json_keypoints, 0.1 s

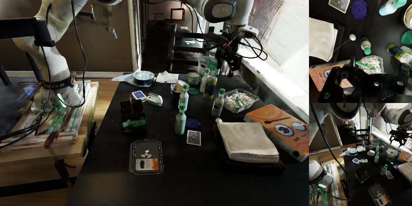R 770 -107 258, 5 2 -100, -11 99 2, 88. Camera 337 -767 590, 13 81 -58, 99 -15 1
{"arm": {"points": [764.4, -109.6, 377.8, 776.3, -160.7, 257.2, 764.5, -53.5, 258.8]}}

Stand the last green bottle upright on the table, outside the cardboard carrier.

{"arm": {"points": [757.1, -107.9, 376.9, 768.3, -161.3, 257.1, 756.4, -53.8, 256.9]}}
